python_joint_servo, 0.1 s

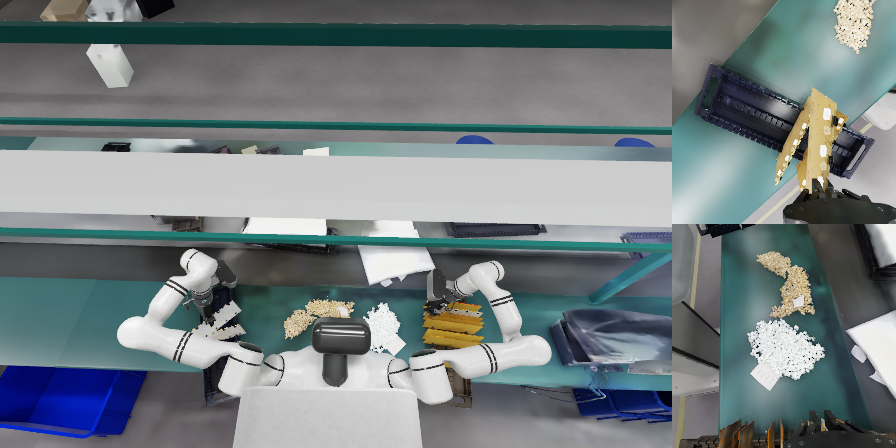R joints 19 47 -90 -94 -73 -96 117, 265 -317 216, 3 31 -95, 99 -12 0, 14. L joints -22 -28 99 102 76 107 -157, 178 443 258, -18 19 -96, -73 -69 0, 6. Camera -167 -16 1355, 56 3 -82, 4 -100 -1
right.servo_j([0.340, 0.822, -1.568, -1.646, -1.278, -1.672, 2.035])
right.gripper.move(0.014)
left.servo_j([-0.389, -0.483, 1.733, 1.780, 1.327, 1.863, -2.746])
left.gripper.move(0.006)

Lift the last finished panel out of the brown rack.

right.servo_j([0.322, 0.826, -1.581, -1.515, -1.313, -1.695, 1.891])
right.gripper.move(0.013)
left.servo_j([-0.416, -0.516, 1.762, 1.734, 1.395, 1.868, -2.618])
left.gripper.move(0.000)
